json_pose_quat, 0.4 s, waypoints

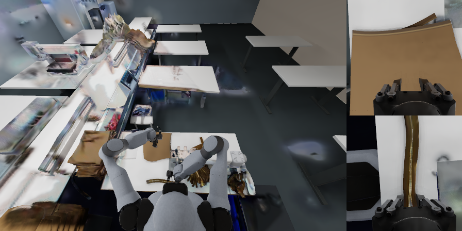R 250 4 17, 1 11 -99, 100 -6 0, 26. L 580 197 76, 17 -7 -98, -99 1 -17, 39. Camera -42 -5 1266, 65 3 -76, 3 -100 -2
{"right": {"position": [0.250, 0.004, 0.017], "rotation": [0.037, -0.728, -0.683, -0.039], "gripper": 0.026}, "left": {"position": [0.580, 0.197, 0.076], "rotation": [0.035, -0.698, 0.710, -0.085], "gripper": 0.039}}

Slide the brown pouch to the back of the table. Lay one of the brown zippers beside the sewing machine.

{"right": {"position": [0.250, -0.002, 0.035], "rotation": [0.035, -0.729, -0.683, -0.037], "gripper": 0.037}, "left": {"position": [0.463, 0.180, 0.088], "rotation": [-0.027, -0.704, 0.707, -0.060], "gripper": 0.040}}
